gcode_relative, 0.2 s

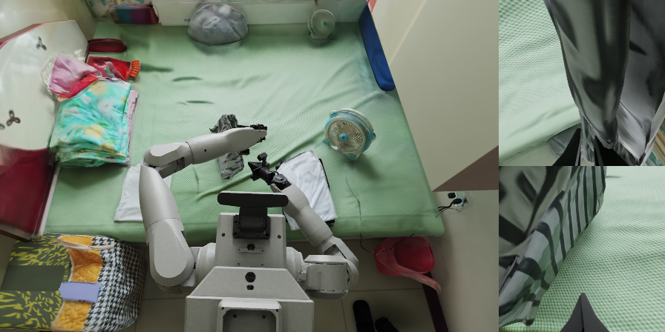R 581 21 130, 64 68 -35, 60 -73 -32, 0. L 699 82 231, 48 47 -74, -20 88 43, 10. Camera -122 6 1468, 46 1 -89, 5 -100 1

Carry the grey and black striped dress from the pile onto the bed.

T1 G91 G1 X-0.2 Y0.2 Z-3.5
T2 G91 G1 X0.2 Y-0.1 Z-3.2 A0.0 B0.0 C0.0 S0.0
